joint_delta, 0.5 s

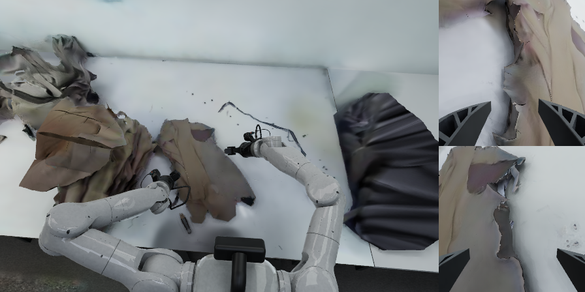R joints 7 -70 -35 -58 135 30 11, 611 19 69, 35 64 -68, 44 -75 -48, 89. L joints -59 -27 88 -127 -157 -24 24, 454 298 67, 72 -1 -69, 44 -77 47, 60. Camera -95 43 1141, 57 3 -82, 8 -100 1

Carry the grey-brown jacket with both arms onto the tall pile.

R497479494511506499494500 L500500500500500500500499
